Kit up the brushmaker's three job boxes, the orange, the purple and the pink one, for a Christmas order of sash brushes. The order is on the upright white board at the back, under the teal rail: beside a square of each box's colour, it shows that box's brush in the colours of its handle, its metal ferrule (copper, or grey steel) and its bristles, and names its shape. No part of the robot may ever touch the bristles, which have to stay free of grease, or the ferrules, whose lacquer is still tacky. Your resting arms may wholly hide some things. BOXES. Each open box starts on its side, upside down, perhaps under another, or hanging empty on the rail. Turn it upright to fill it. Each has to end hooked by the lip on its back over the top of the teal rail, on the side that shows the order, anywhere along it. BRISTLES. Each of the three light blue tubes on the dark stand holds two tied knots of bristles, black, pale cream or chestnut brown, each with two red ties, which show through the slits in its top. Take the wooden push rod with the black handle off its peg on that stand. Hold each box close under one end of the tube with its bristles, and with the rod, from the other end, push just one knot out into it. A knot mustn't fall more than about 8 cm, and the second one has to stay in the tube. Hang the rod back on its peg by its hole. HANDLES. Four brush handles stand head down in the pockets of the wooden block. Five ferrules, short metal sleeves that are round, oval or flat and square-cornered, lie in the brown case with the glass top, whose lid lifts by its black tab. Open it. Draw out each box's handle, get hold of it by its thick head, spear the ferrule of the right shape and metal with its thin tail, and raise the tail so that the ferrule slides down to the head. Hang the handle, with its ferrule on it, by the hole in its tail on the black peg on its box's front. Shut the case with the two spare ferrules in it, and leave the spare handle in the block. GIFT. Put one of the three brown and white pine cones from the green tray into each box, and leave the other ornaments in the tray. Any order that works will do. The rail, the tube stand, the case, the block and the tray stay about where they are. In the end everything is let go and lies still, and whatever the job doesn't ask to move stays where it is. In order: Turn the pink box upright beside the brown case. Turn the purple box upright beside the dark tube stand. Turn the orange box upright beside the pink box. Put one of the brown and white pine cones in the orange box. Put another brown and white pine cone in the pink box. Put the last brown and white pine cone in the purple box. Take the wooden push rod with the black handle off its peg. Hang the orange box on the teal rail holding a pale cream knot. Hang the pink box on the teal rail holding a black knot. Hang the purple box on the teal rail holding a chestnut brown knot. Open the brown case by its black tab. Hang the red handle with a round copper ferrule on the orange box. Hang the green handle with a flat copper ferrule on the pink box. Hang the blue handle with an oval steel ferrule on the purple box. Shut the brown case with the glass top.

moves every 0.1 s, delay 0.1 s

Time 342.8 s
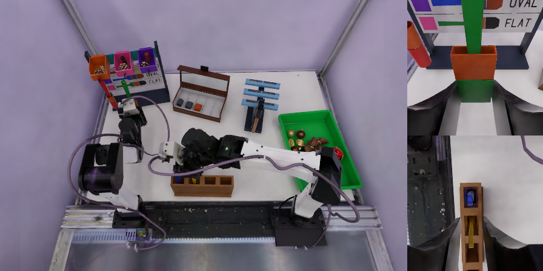C561 R477695321429571500501501600028 L420707399480508598598500520039

L500502500
L500502500
L500502500
hold
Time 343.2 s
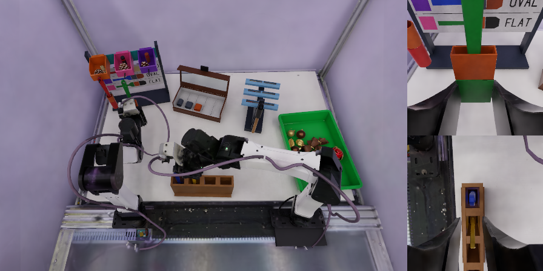C561 R477695321429571499500502600028 L420708399480508598598500520039

hold
hold
hold
hold
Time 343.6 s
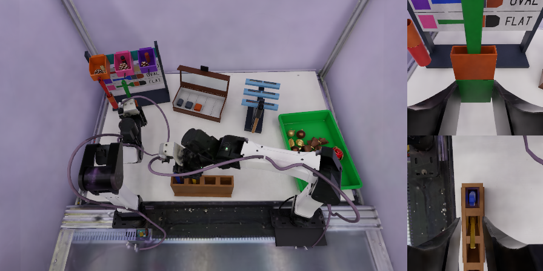C561 R477695321429571499500502600028 L420708399480509598598500520039

hold
R493507500 L500500503
R488512500 L499501505500501500490
R484515499 L499501507
R485513499 L499503507
R486507500 L499507506497501499490
R488503502501501503500 L499510505496501499490
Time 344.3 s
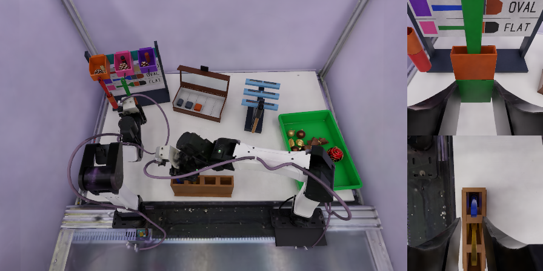C561 R474700320431572498499502600028 L420706400480507598598500520039

R489503502501502503500 L499511505496501499490
R489503502501502502500 L498511505496501499490
R490504501 L498512505497501499490
R490506501 L498512505497501499490
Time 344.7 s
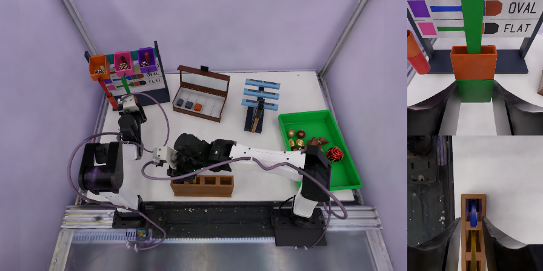C561 R471701320430571498498502600028 L420706402480508598598500520039

R492503502 L499511504497501499490
R494499502501502502500 L500509503
R495496502501502502500 L499508502
R496495502501502502500 L499508501
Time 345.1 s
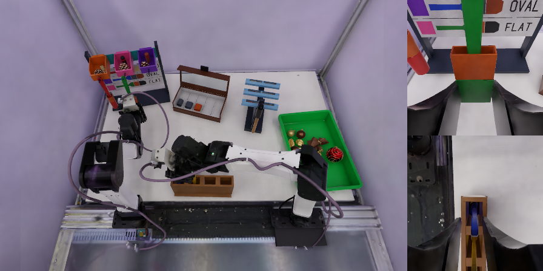C561 R470704320430572497498502600028 L420707403480509598598500520039

R497495502501502502500 L499509501
R497495502501502502500 L499509501
R497496501 L500508501
R498496501 L500505501
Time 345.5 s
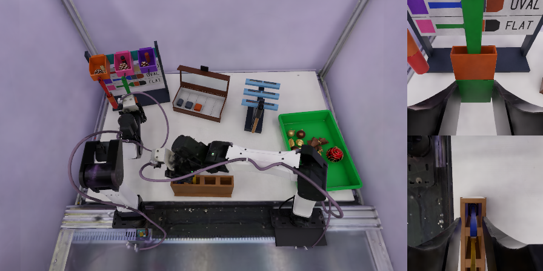C561 R469703321430571498498501600028 L419708403481510598598500519039

R499497500
R500497500
R500498500
R500498500
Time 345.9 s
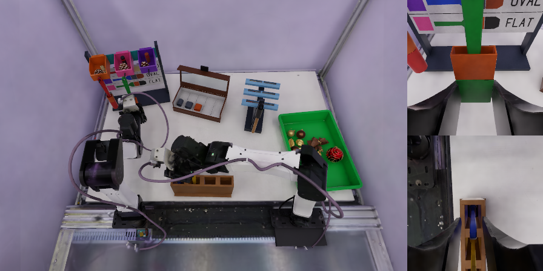C561 R469703321429571499500501600028 L420709403481511598598500519039

hold
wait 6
R500498500500500500472 L500502501
R500498500500500500472 L499503502499500501490
R500498500500500500481 L499503502
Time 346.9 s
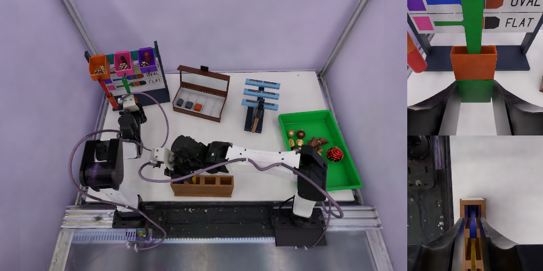C561 R469703321429570499500501600013 L420709403481511598598500519039

R501499500500500500494
R501486500500500500494
R501472499500500500494
R501458499
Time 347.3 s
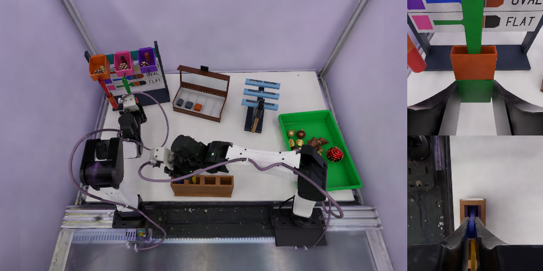C561 R468701321429570499500501600007 L419709403481511598598500519039

R503454499
R505469498
R505475497
R505482497498500497494
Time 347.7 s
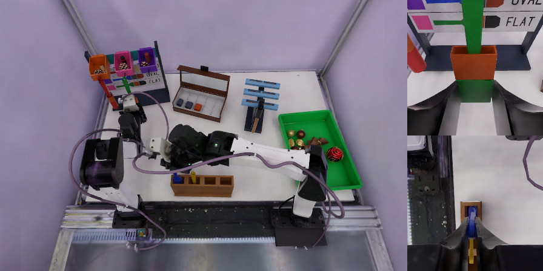C561 R468687321427568500500500600007 L419709403481511598598500519039

R505480497498500497494
R504488497498500496494
R503497497498500495494
R503504497498500494494
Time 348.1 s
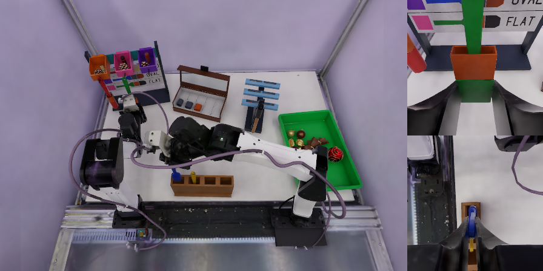C561 R468676321425566501500499600007 L419709403481511598598500519039

R502507497497500493494
R502508498498500493494
R502506499498500494494
R502507499498500494494
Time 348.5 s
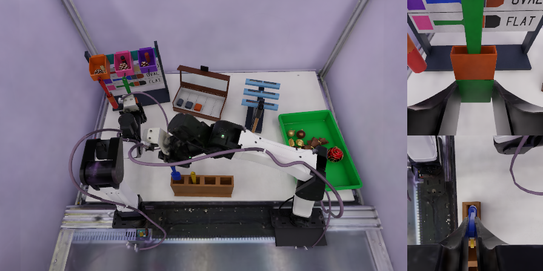C561 R468673321425567500500499600007 L419709403481511598598500519039

R502507499498500494494
R501508499498500495494
R501512499498500495494
R501514499498500495494
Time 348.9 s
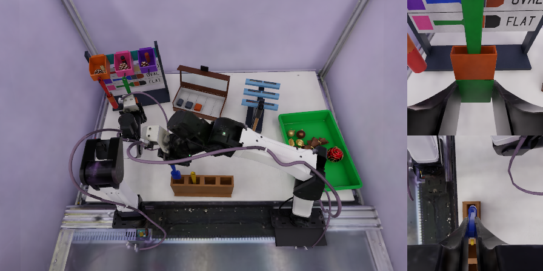C561 R469670321426567500500499600007 L419709403481511598598500519039

R500515499498500495494
R500514499498500495494
R500514499498500495494
R499514499498500496494
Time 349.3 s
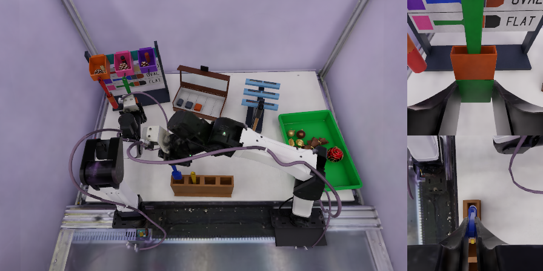C561 R469671321426568500500500600007 L419709403481511598598500519039

R499512499499500496494
R500509499
R501505499
hold
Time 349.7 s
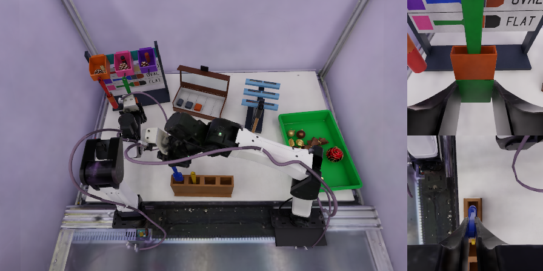C561 R469674321429570499500501600007 L419709403481511598598500519039

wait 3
L500501502
L499501505
L499502508
L499501508
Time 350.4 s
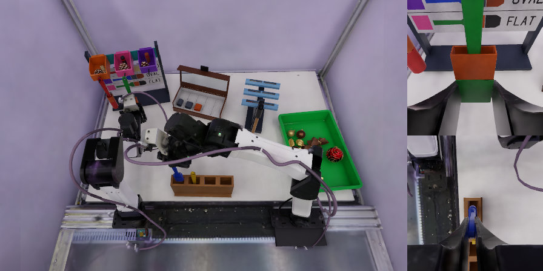C561 R469674320429570499500501600007 L419710404481512598598500519039

L500500505
L500499502
hold
hold
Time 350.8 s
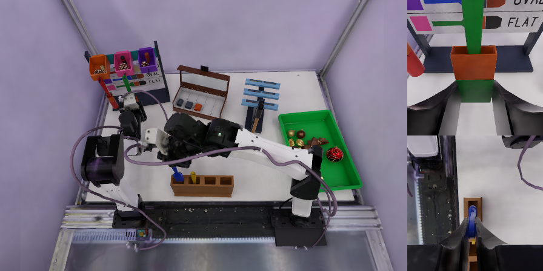C561 R469674321429570499500501600007 L419710406481512598598500519039

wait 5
L500497504502500500490
L499495508503500500490
L498496513506500501490
L497498515507500501490
L498497512507500501490
L498494511508500501490
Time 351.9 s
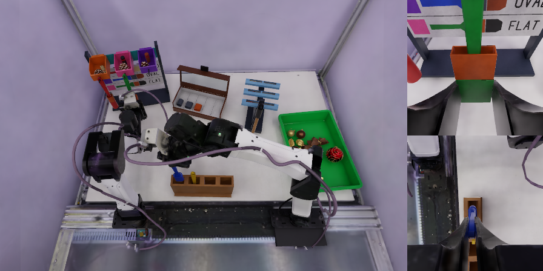C561 R469674321429570499500501600007 L418711409481510598598500519039

L498493509508500501490
L498493510509500502490
L498493509508499502490
L498494508508499501490
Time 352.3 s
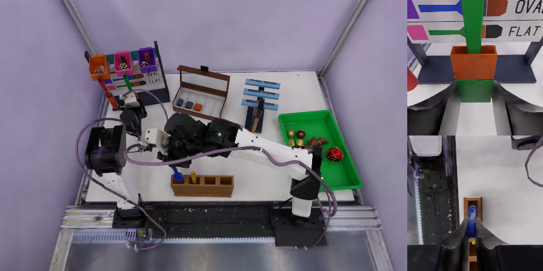C561 R469674321429571499500501600007 L418712412481505598598500519039

L498495507507499501490
L498496505506499501490
L499496503505499501490
L499496501504500501490
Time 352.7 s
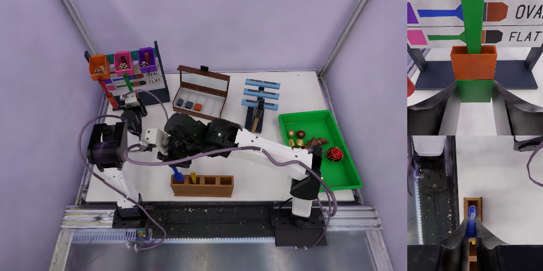C561 R469674321429571499500501600007 L418712414481501598598500519039

L499496500
L499496500
L499496500
L500496500
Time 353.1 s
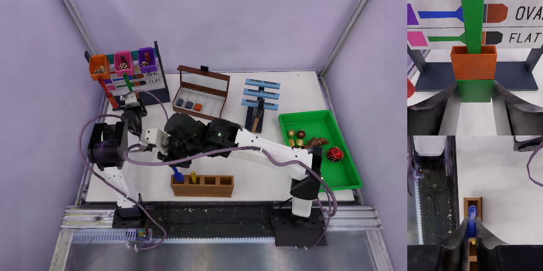C561 R469674321429571499500501600007 L417712415481499598598500519039

L500497500
L500498500
hold
hold
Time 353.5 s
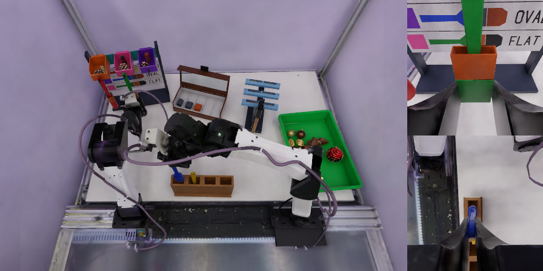C561 R469674321429571499500501600007 L417711415481497598598500519039

hold
hold
R505497514496503502494 L500500499499499500517
R510494528493505503494 L500500499499499500517
R511492532492506503494 L500500499499499500516
